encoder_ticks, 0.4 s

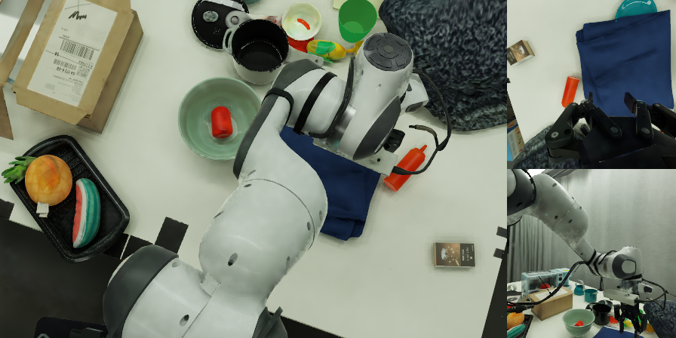R joints -12 32 -3 -95 -5 122 -5, 628 -188 109, -12 -7 -99, 10 99 -8, 63. Camera 265 -114 1322, 20 8 -98, 35 -94 0
1907,2413,2015,964,1990,3439,1986,63

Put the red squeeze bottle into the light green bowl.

1850,2473,2005,1007,2049,3499,1988,63
